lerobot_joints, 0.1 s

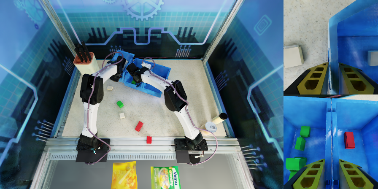R joints 42 136 118 -51 41 56, 470 -32 103, 63 -31 -71, -40 -92 5, 23. L joints -17 132 106 -49 -22 -85, 497 214 53, 34 29 -89, 90 -38 22, 14. Camera -113 2 847, 50 0 -87, 0 -100 0
{"right_j1.pos": 42.2, "right_j2.pos": 136.3, "right_j3.pos": 118.3, "right_j4.pos": -51.3, "right_j5.pos": 41.0, "right_j6.pos": 56.0, "right_grip.pos": 24, "left_j1.pos": -17.1, "left_j2.pos": 131.7, "left_j3.pos": 106.0, "left_j4.pos": -49.0, "left_j5.pos": -22.0, "left_j6.pos": -84.6, "left_grip.pos": 15}

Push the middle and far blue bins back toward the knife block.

{"right_j1.pos": 42.1, "right_j2.pos": 136.6, "right_j3.pos": 118.1, "right_j4.pos": -51.0, "right_j5.pos": 40.5, "right_j6.pos": 56.0, "right_grip.pos": 51, "left_j1.pos": -17.2, "left_j2.pos": 131.7, "left_j3.pos": 106.0, "left_j4.pos": -49.4, "left_j5.pos": -21.8, "left_j6.pos": -84.5, "left_grip.pos": 0}
